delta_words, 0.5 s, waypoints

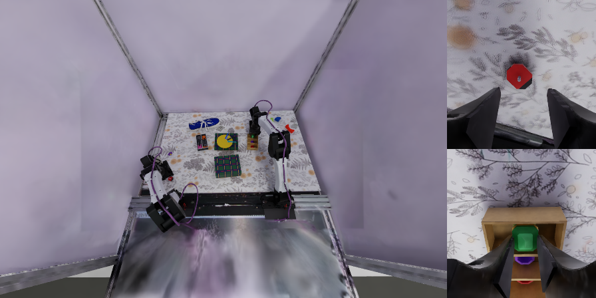R 208 918 656, 3 95 31, 100 0 -10, 26. L -377 895 326, -8 91 41, 88 -13 46, 49. Camera 958, -2 86 50, 100 2 0

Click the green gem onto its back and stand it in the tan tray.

R down 7 away 2 tipaway 0 close 26 L right 0 open 1
